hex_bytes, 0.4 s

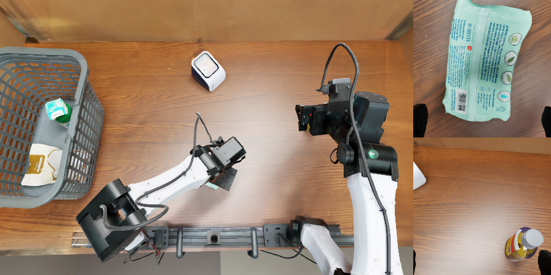R 296 626 303, -8 65 75, 100 1 10, 95. L 27 830 168, 7 99 14, 91 -1 -42, 87. Camera 896, 0 95 33, 100 0 0

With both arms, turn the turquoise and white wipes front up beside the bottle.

8008008008008008000437AC7DF9BD7AE7FD9ED1B1
